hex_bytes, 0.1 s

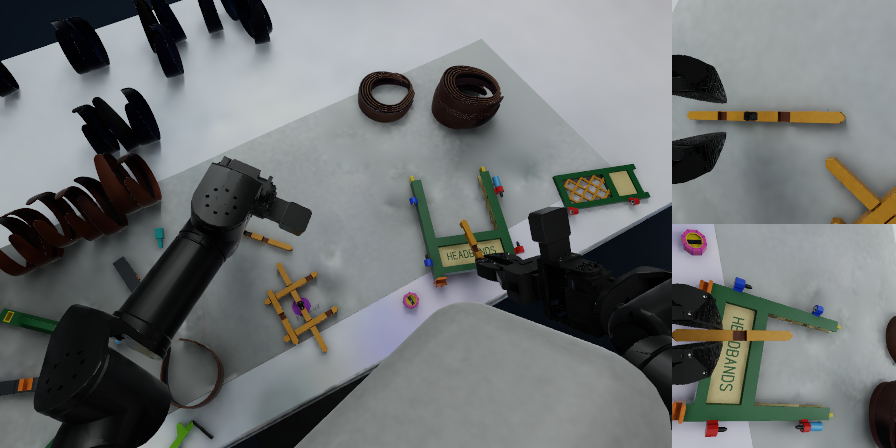R 294 771 237, -24 83 50, 94 8 33, 11. L -215 818 331, -24 97 8, -33 0 -94, 30. Camera 872, 0 93 38, 100 0 0

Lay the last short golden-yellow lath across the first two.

84277580B8018087E7FFF800800800800800800AC7
